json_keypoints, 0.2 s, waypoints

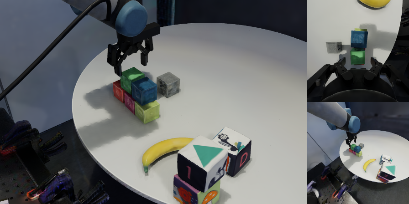R 563 115 126, 0 0 -100, -100 0 0, 85. Camera 40 -646 719, 49 62 -62, 78 -62 0
{"arm": {"points": [563.3, 115.8, 246.1, 615.4, 115.5, 126.0, 510.7, 115.2, 126.2]}}

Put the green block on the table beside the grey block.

{"arm": {"points": [564.1, 116.6, 224.7, 616.3, 116.0, 104.7, 511.7, 115.7, 104.8]}}
